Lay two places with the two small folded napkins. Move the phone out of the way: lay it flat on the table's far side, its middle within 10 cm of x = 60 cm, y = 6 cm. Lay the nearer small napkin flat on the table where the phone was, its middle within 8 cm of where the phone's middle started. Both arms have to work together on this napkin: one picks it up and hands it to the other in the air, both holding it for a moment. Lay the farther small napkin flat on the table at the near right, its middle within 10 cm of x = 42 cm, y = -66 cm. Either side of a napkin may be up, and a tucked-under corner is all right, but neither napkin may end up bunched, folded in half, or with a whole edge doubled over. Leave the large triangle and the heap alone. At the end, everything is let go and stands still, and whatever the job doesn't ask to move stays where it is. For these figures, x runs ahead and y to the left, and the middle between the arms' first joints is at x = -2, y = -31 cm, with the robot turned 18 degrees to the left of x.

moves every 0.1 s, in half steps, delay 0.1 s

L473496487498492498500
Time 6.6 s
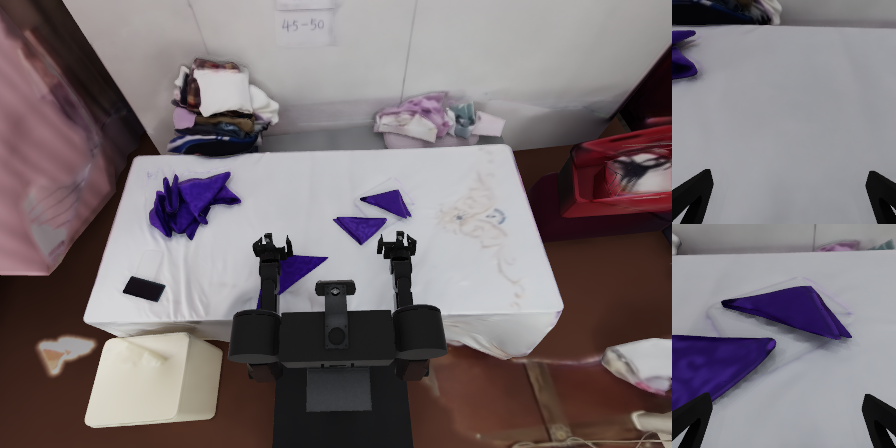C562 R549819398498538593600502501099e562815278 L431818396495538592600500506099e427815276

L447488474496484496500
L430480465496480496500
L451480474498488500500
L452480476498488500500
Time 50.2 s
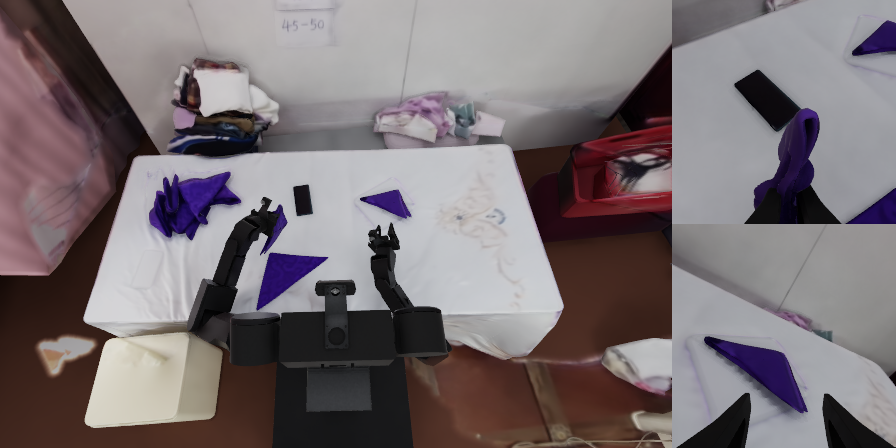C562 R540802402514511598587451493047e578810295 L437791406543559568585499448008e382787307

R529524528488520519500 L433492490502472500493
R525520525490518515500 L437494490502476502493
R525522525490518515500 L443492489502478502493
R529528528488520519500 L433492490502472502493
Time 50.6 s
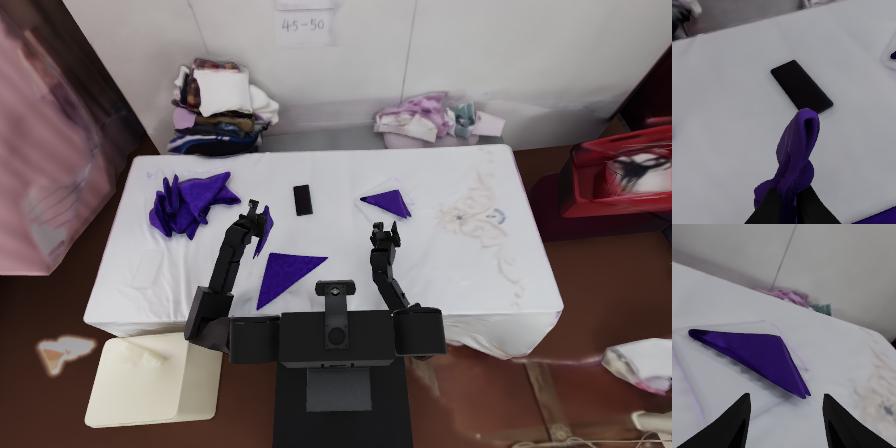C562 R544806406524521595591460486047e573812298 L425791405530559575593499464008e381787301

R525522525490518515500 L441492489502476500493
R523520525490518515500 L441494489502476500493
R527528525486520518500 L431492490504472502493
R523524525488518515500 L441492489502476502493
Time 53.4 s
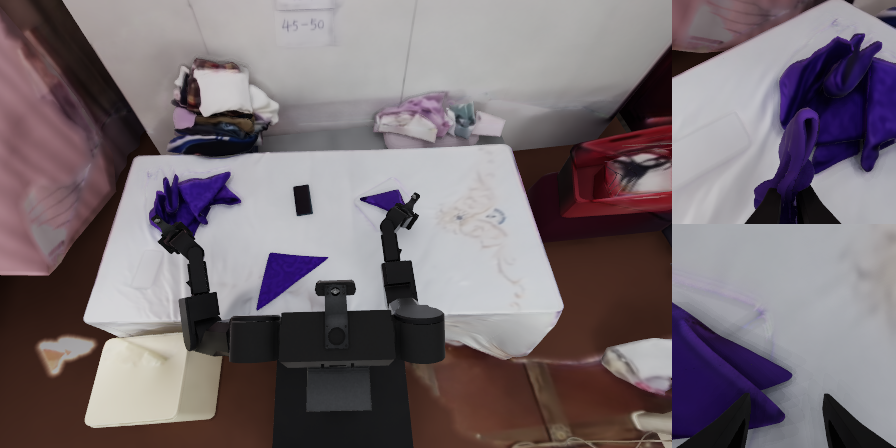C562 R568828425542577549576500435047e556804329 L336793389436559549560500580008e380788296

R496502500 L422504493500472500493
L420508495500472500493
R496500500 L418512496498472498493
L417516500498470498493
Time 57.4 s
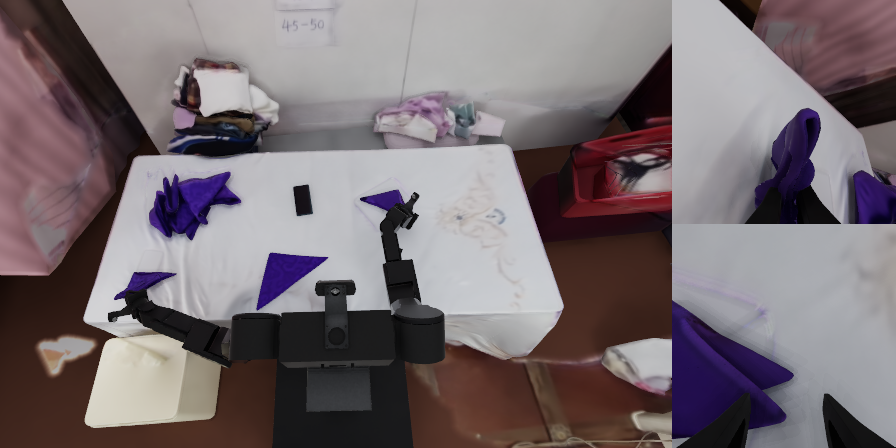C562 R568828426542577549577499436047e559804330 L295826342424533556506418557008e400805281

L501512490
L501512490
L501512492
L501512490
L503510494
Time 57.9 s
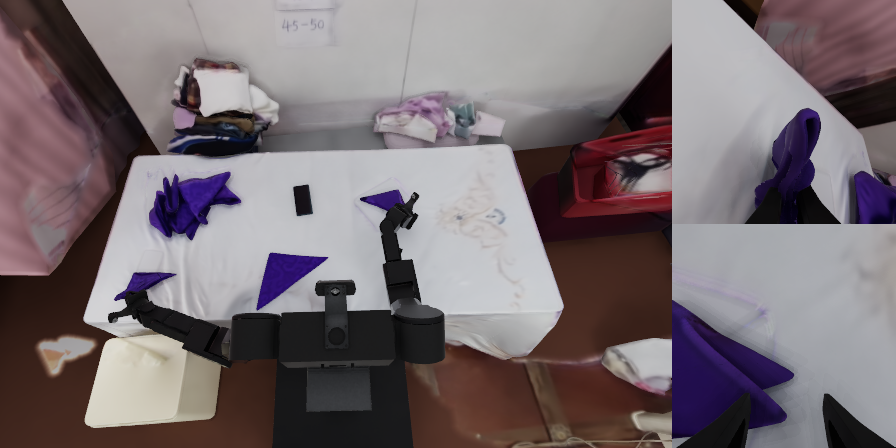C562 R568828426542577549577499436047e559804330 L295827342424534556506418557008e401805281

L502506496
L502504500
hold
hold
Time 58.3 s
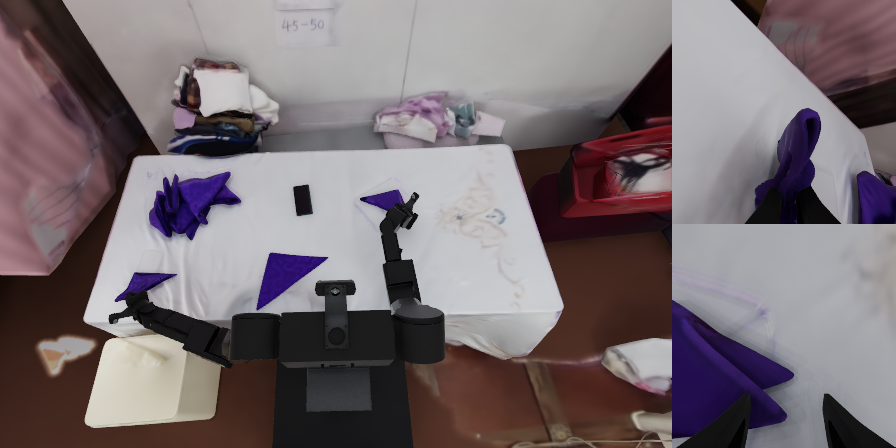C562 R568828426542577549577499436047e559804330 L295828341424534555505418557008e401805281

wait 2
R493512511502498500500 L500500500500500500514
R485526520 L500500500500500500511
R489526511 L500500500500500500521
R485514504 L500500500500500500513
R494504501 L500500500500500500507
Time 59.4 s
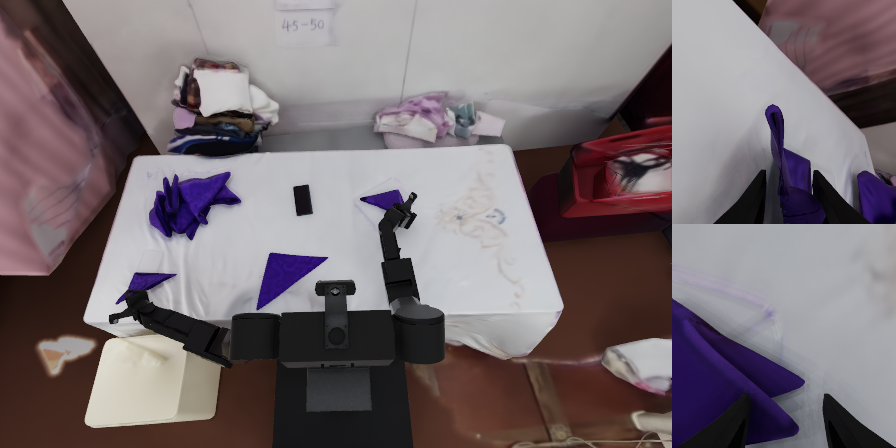C562 R567830428543575550577499436047e558803331 L295828341424534555505418557030e402806281

L535488474
L546472467502500504506
L540454472501500506506
L529426477493500509511
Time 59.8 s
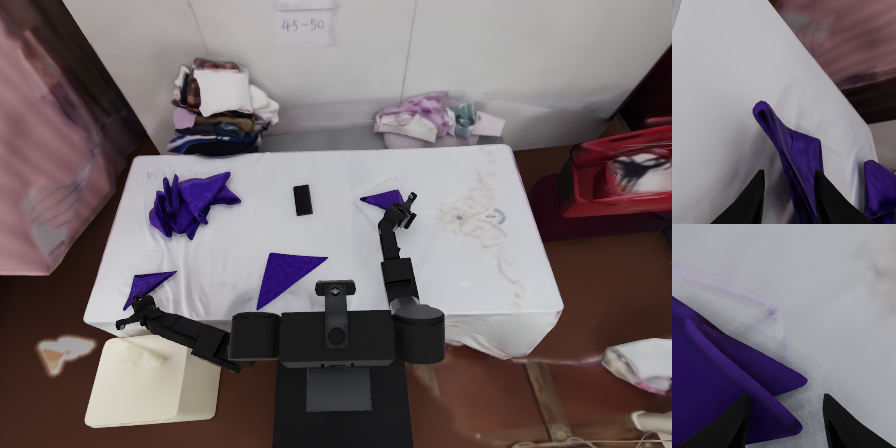C562 R567831428542576550577499436047e557803332 L303830336425538555501419558033e408809277

L522412481486502512508
L520408488486504514505
L514436500491502511500
L514448504493502507508
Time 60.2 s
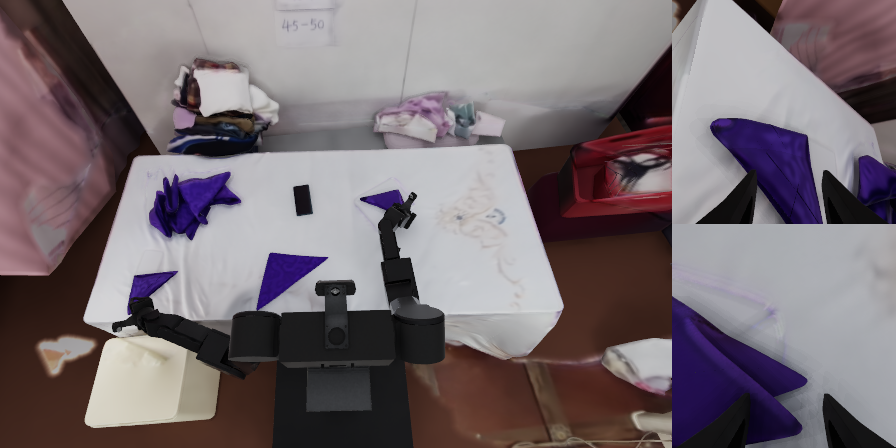C562 R567831428542576550577499436047e557803332 L307819331424540551503423564042e412810273

L516458502491502505508
L512450501491504509505
L510456501493504507500
L508462501493502505500
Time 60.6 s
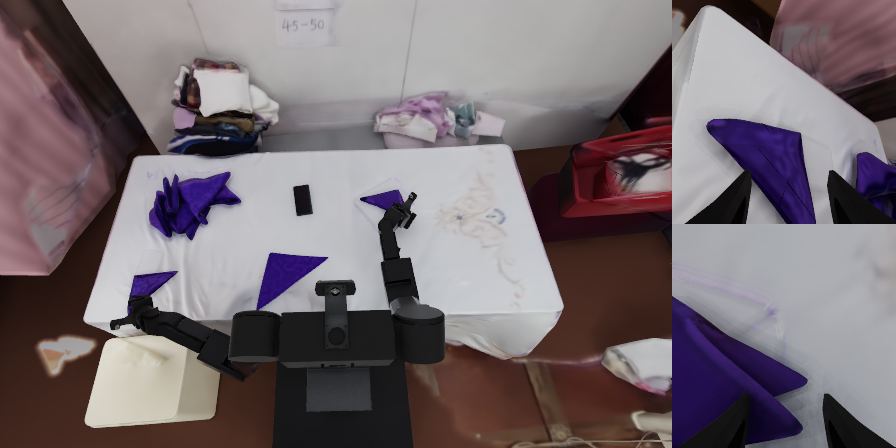C562 R567831428542576550577499436047e557803332 L309814330424543549503427569049e412810271

Re510496503 L506464503495502505500
Re512496503 L505462507497504508500
R504496502 L504464502495502507500
R508496501 L502464500493502507500
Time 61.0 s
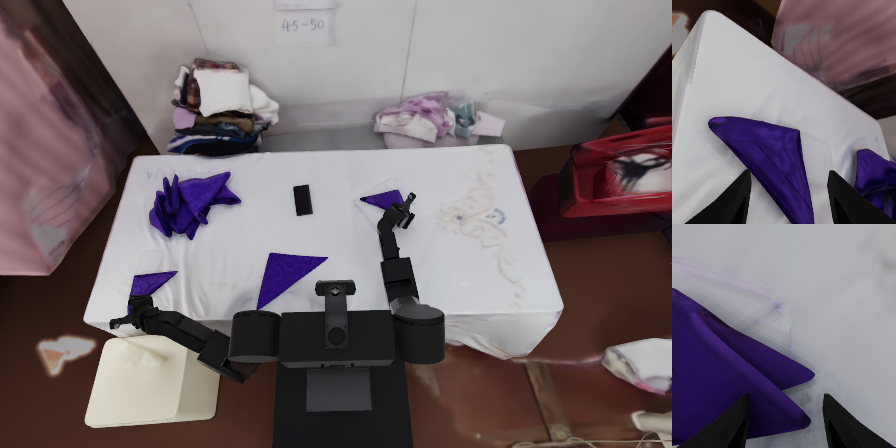C562 R565831428540577550577501436047e558803332 L311811329424544548503429571049e412810270

R508498499 L502464504495502507500
L499468506497502508500
L499474508499502506500
L497478506
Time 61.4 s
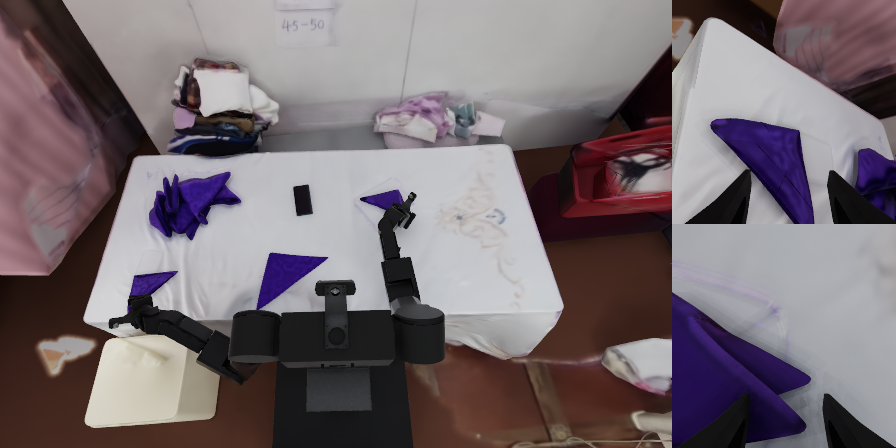C562 R566831428541576550577500436047e558803332 L311809328424545547504431572049e411809270

L497478506
L497478506499502506500
L497478506
L498482504
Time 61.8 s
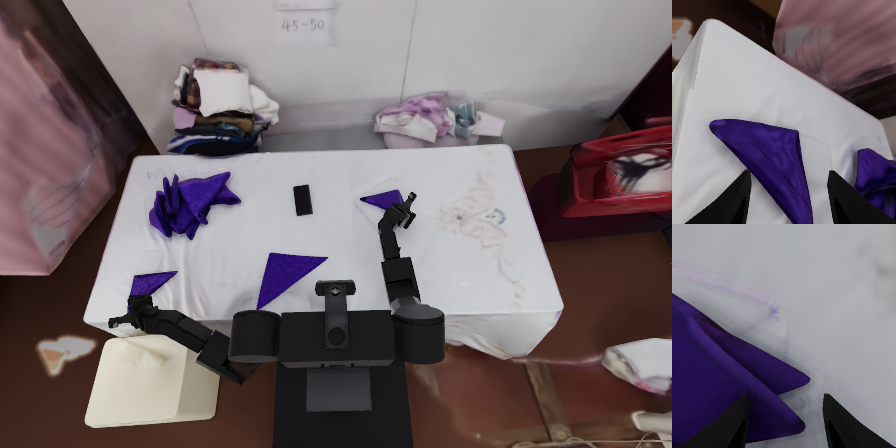C562 R566831428541576550577500436047e559803332 L311808328424544547504431572049e411809270

L500490504
hold
hold
hold
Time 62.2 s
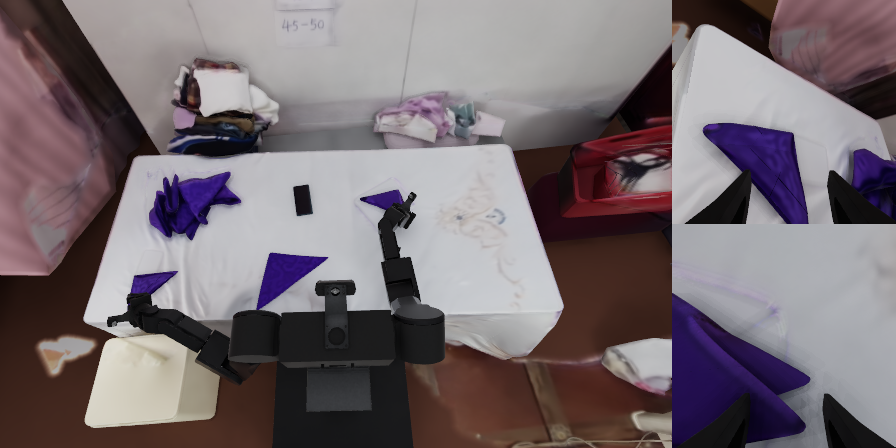C562 R566831428541576550577500436047e559803332 L311807329423543547506431573049e410809270

hold
R500506500
R500512500500502502500
R500514500
R498518498
R496518500
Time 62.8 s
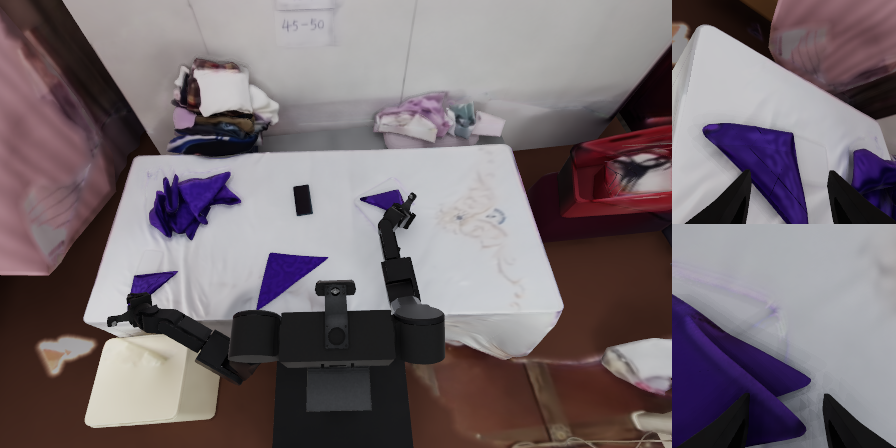C562 R566832428542576550577500436047e559803332 L311807329423543547506431573049e410809270

R498516498
R498518498
R498520498
R496520496
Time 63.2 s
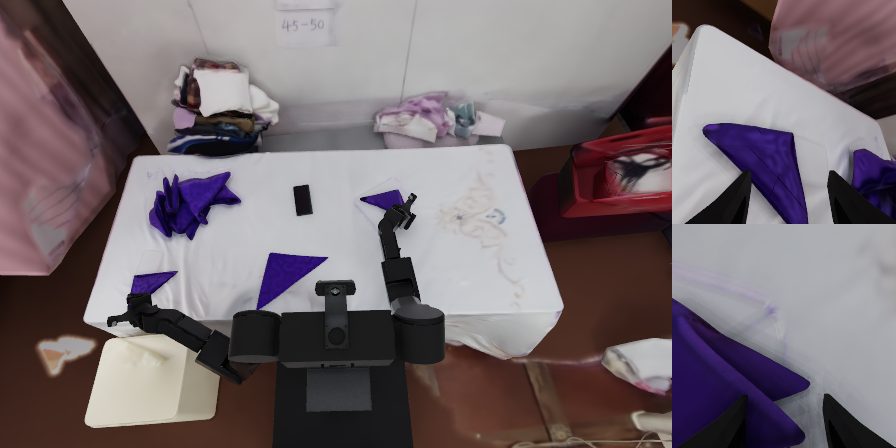C562 R567833429542575550577500436047e558803332 L311807329423543547506431573049e410809270

R494520497
R492524497
R493522495
R493526493
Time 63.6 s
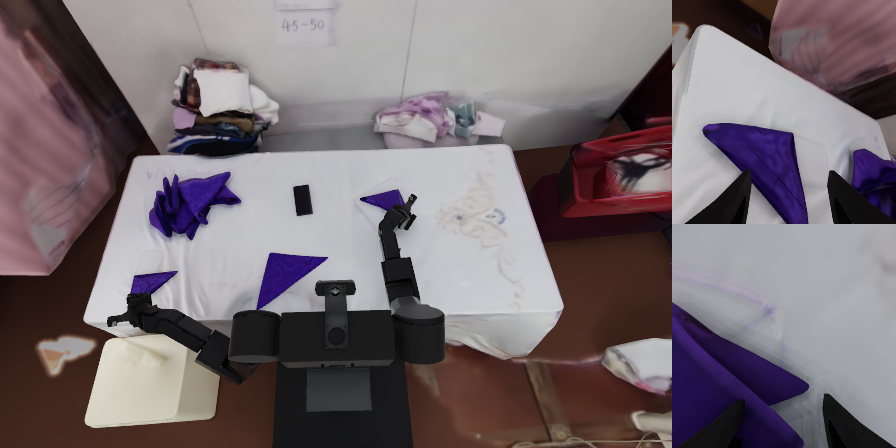C562 R568835429543575551577500436047e558803332 L311807329423543547506431573049e410809270

R493530493
R491528493
R500500500500500500500
R500500500
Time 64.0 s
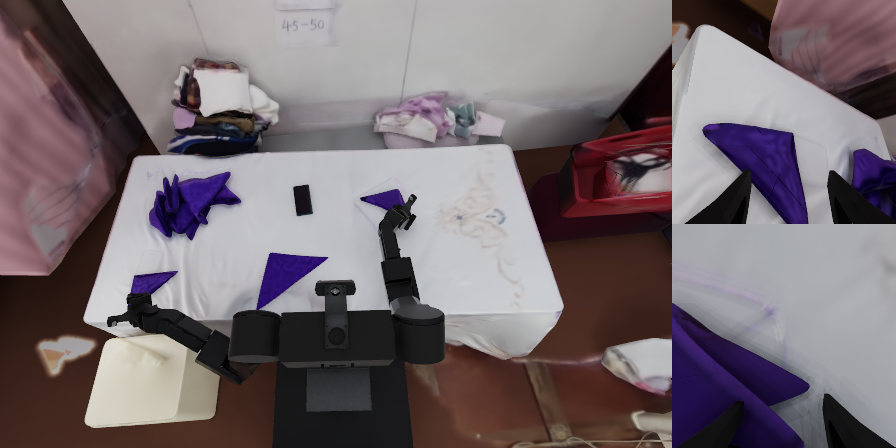C562 R568835430543574552577500436047e558803332 L311807329423543547506431573049e410809270

hold
R496504498
R496502500
R496504498496500504480
R496506498493502505480
R496508498496502504472
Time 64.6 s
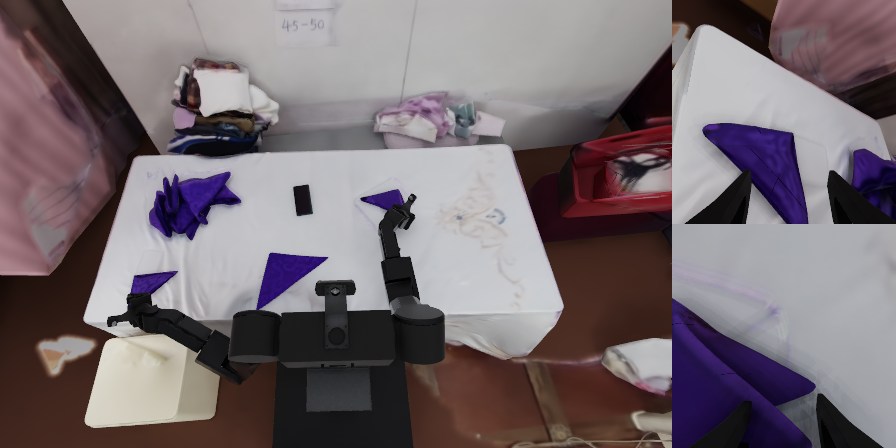C562 R567835430542575551577501436033e558802332 L311807329423543547506431573049e410809270

R498510498496500504483
R500510496496500502491
R502510496
R500510496
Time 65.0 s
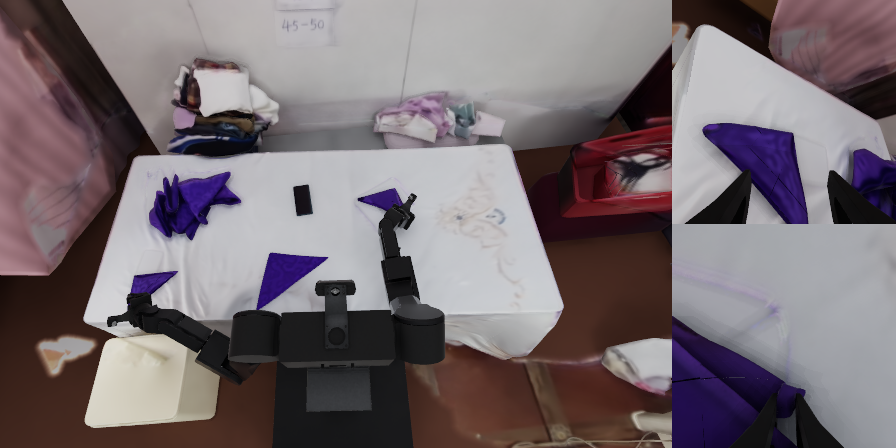C562 R567835430541576550577500436011e558802333 L311807329423543547506431573049e410809270

R502508496
R502506496498502502489
R502506496500502502489
R500504498500500500490
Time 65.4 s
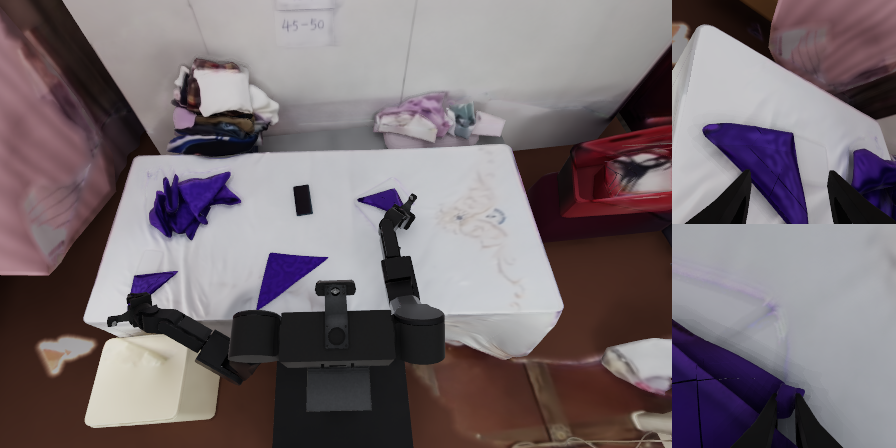C562 R567836430541576550577500436011e558802333 L311807329423543547506431573049e410809270

R500500500500500500490
R500500500500500500490
hold
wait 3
R510476485
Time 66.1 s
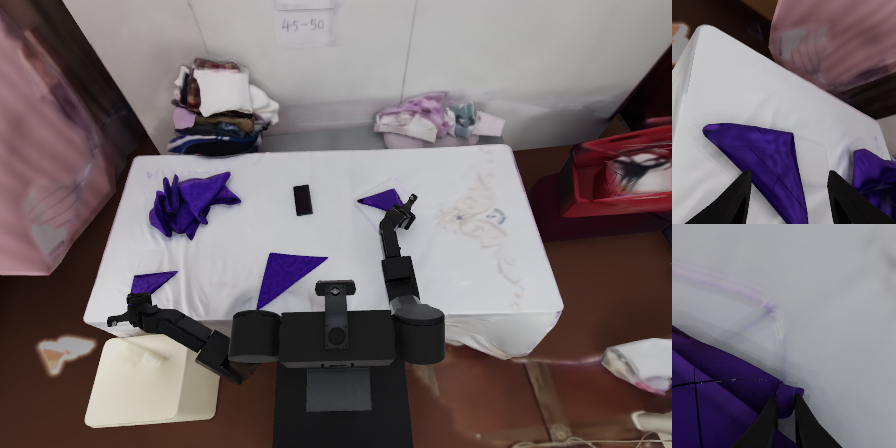C562 R568836430542576550576500435010e558802332 L311807329423543547506431573049e410809270

R522452468
R538440454
R548434451509498495491
R546448449510498497491
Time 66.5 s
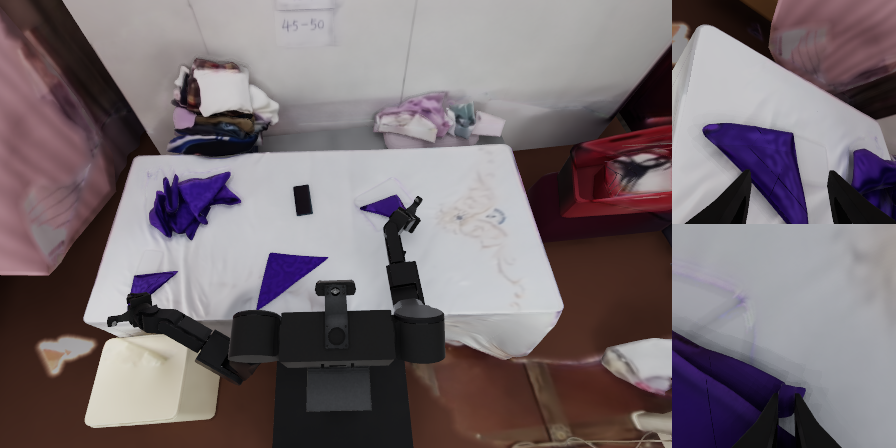C562 R572831422540580545576499435010e563804327 L311807329423543547506431573049e410809270

R540464448510498497491
R536478448506498499491
R539480446506498499491
R547476445508500499491
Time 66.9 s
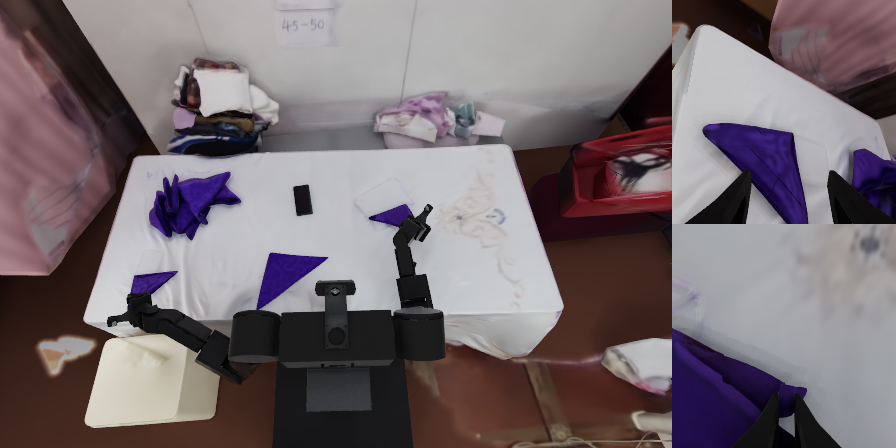C562 R580829411541578547576499436010e572807317 L311807329423543547506431573049e410809270

R545478447506500499491
R543480447506500499491
R543478447508498499491
R543480445506498499491
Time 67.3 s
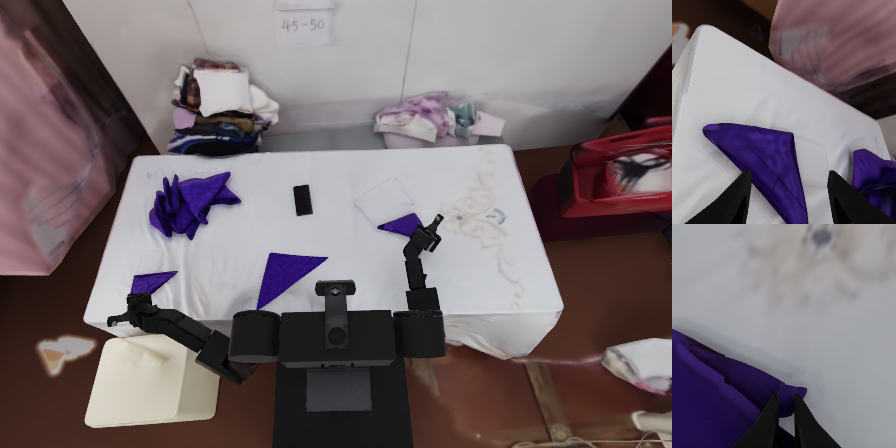C562 R588828399541578547576499435010e579808305 L311807329423543547506431573049e410809270

R545480443
R543476445506500499491
R541478446506500499491
R543478447506498499491
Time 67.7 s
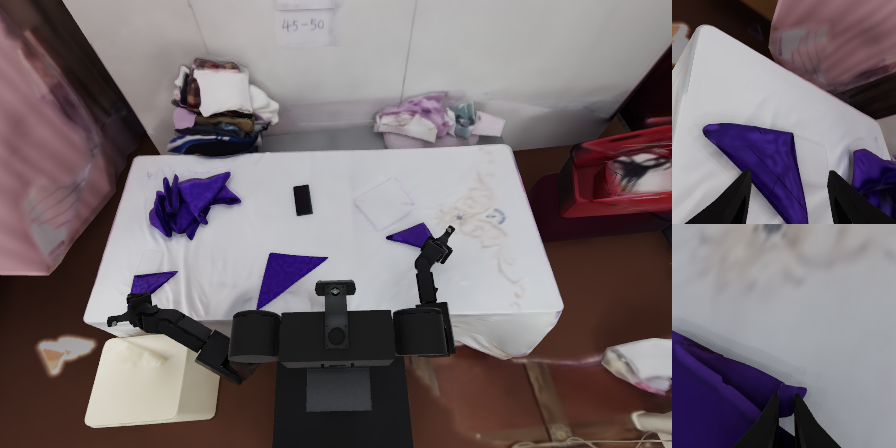C562 R597829388540579547576499435010e585807293 L311807329423543547506431573049e410809270

R543478445506498497491
R545478445506500497491
R541480446
R541478444504498496491
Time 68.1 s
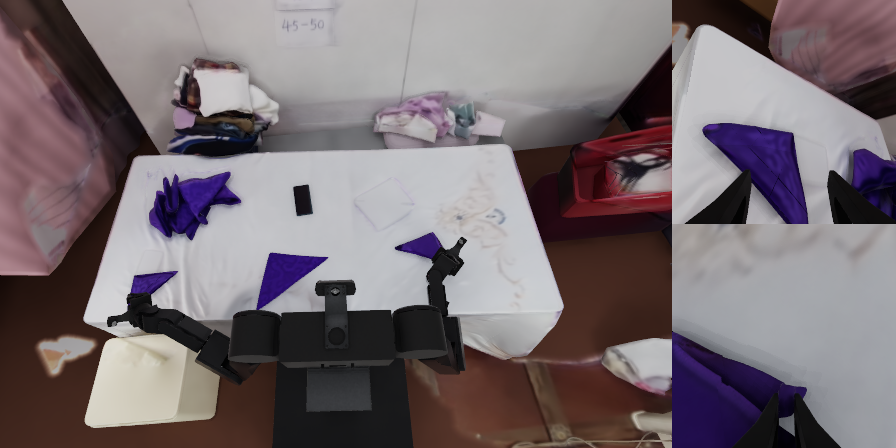C562 R606829376540579547576500435009e590805280 L311807329423543547506431573049e410809270

R541476444504498496491
R541480446504500496491
R541480446506500497491e508480434
R538484448
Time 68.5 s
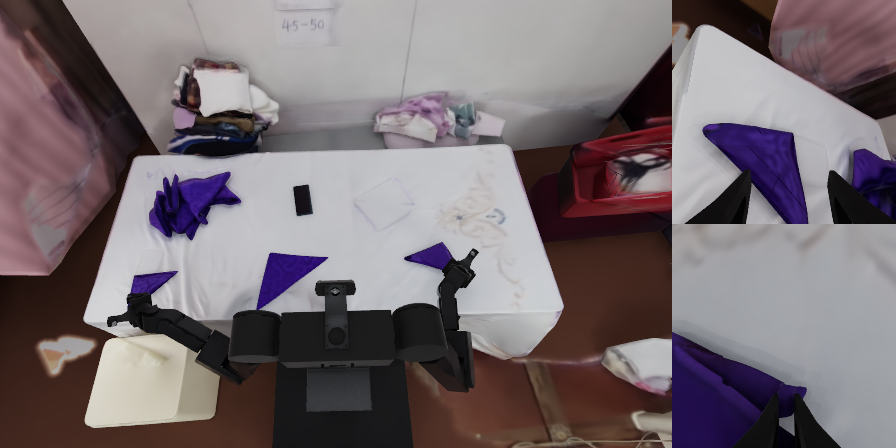C562 R614829365540578547576500435009e594801268 L311807329423543547506431573049e410809270

R541492446
R536496452
R524492469
R519498476
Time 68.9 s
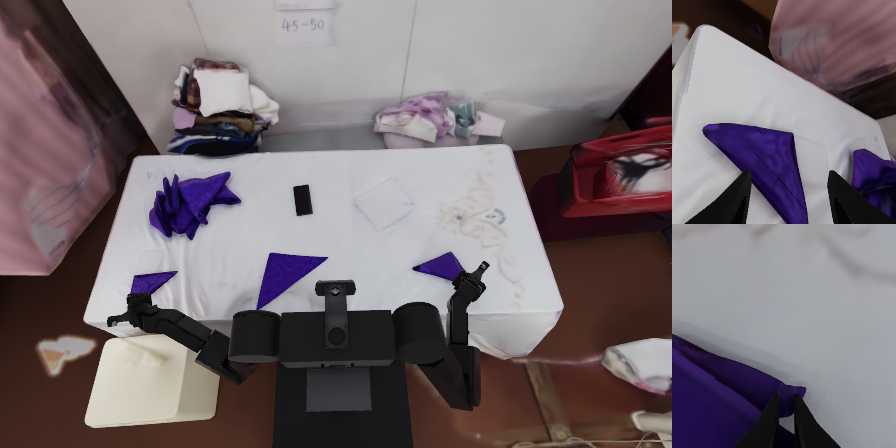C562 R622831354541578547576500435009e594797256 L311807329423543547506431573049e410809270

R516502482
R521508472
R513508479
R510506485
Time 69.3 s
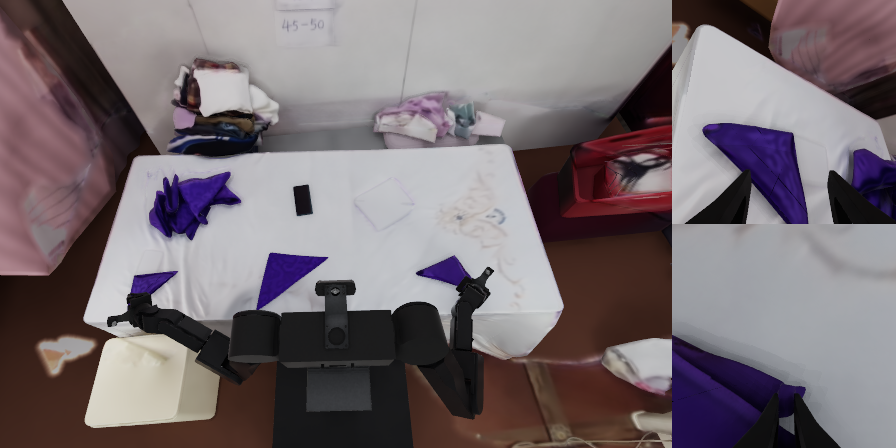C562 R625832350541577549576501435009e594795251 L311807329423543547506431573049e410809270

R509504489
R510508483
R510508483
R508504487
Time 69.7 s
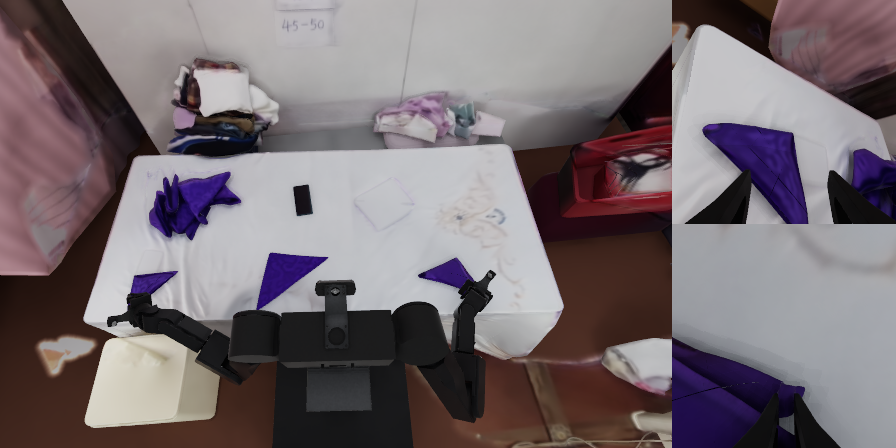C562 R627833348541577549576500436009e594794249 L311807329423543547506431573049e410809270

R508504487
R507504489
R505504491
R503502494
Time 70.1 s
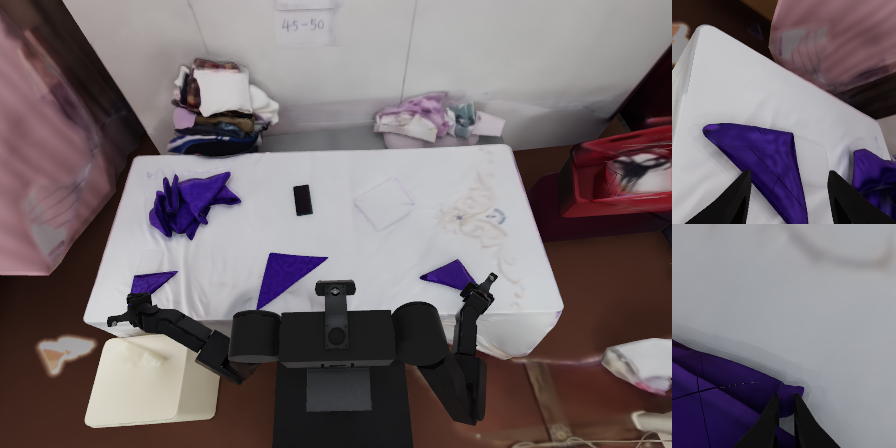C562 R628835346541577549577500436009e594794248 L311807329423543547506431573049e410809270

hold
R498498498
R498496498
R498496498
R498496500
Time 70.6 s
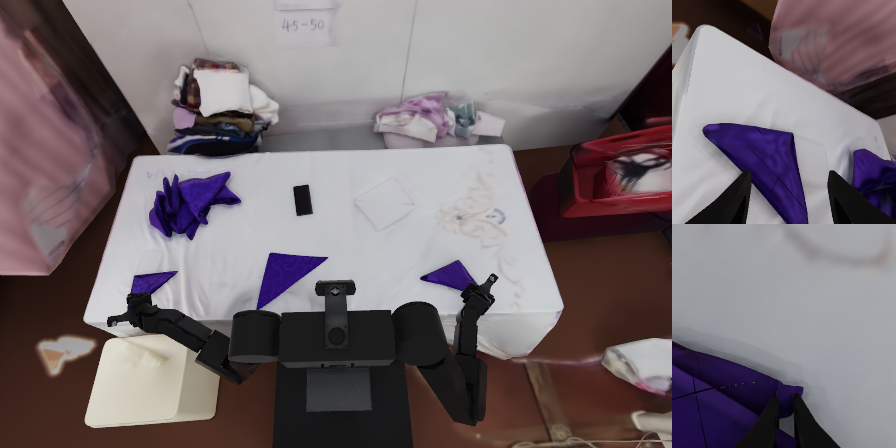C562 R629835346541577549576500435009e594794247 L311807329423543547506431573049e410809270

R496496502
R496496502
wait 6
R500500500500500500514
R500500500500500500512
R500500500500500500510
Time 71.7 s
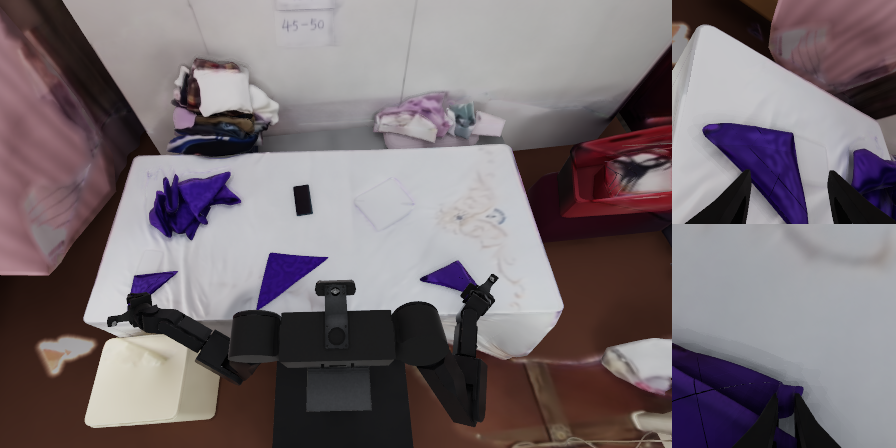C562 R629835345541577549576500435014e594793247 L311807329423543547506431573049e410809270

hold
hold
hold
R500500500500500500517
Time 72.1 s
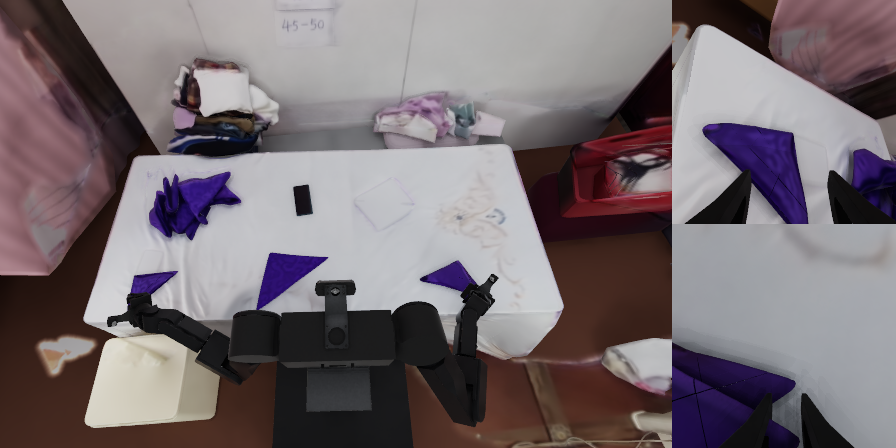C562 R629835345541577549576500435019e594793247 L311807329423543547506431573049e410809270

R500500500500500500517
R500500500500500500510
hold
hold
